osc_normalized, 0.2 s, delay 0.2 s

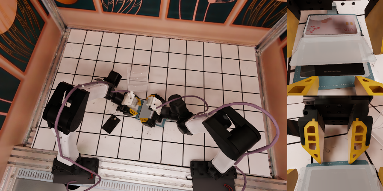R 264 2 39, 25 87 -42, 96 -29 -1, 95. L 272 41 19, -28 -82 -50, -95 31 2, 40. Camera 17 12 868, 36 0 -93, 2 -100 1

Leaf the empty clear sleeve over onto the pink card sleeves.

[0.000, 0.000, 0.000, 0.000, 0.000, 0.000, -0.87, -0.013, -0.037, 0.001, 0.000, 0.000, 0.000, 0.20]
